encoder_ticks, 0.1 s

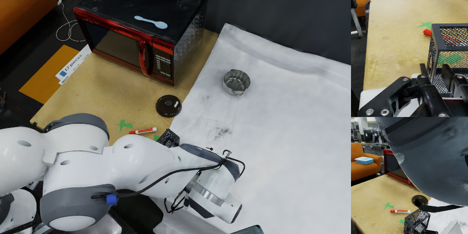R joints -36 75 -13 -75 51 84 16, 447 -206 54, -1 92 -38, 100 0 -1, 27. Camera 286 -415 943, 34 29 -89, 65 -76 0
1639,2900,1904,1200,2629,2999,2226,27

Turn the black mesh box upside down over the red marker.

1614,2919,1898,1267,2611,2950,2243,28
